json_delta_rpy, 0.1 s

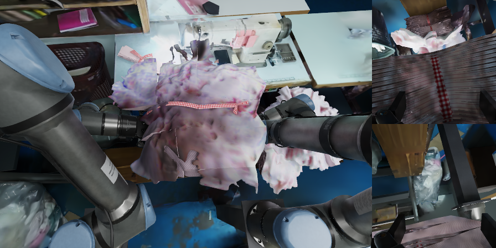R 305 -175 88, -29 83 -47, -96 -22 20, 88. L 342 68 151, 4 -92 -40, 98 -4 20, 87. Camera 95 22 792, 38 -4 -92, -4 -100 3

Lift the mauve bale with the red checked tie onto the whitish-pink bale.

{"right": {"position": {"x": 1.2, "y": -2.5, "z": 3.0}}, "left": {"position": {"x": 1.2, "y": -2.6, "z": 2.7}}}
